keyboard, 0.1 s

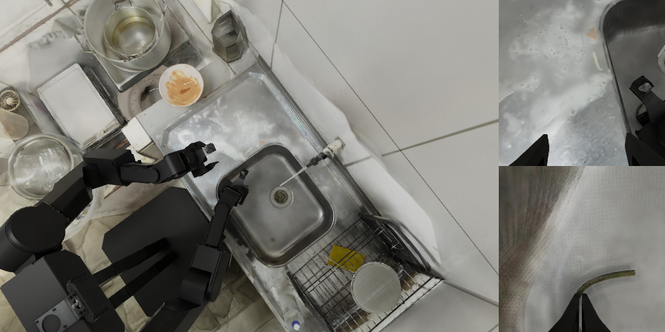R -51 1271 35, 14 96 24, 88 -1 -48, 2. L -133 1030 140, 58 76 29, 45 0 -89, 56. Camera 1287, 0 99 10, 100 0 0

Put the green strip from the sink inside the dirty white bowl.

R> r1 x2
